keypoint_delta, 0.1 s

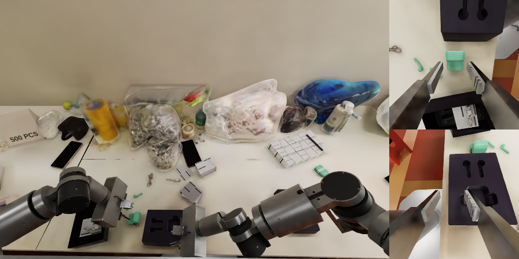R -90 746 162, -64 77 1, 3 2 100, 36. L -270 739 246, 26 97 -1, -2 0 -100, 36. Base. Camera 828, -1 74 68, 100 2 0

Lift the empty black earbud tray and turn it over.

R494502495506506506506505497 L500500500500500505500500496
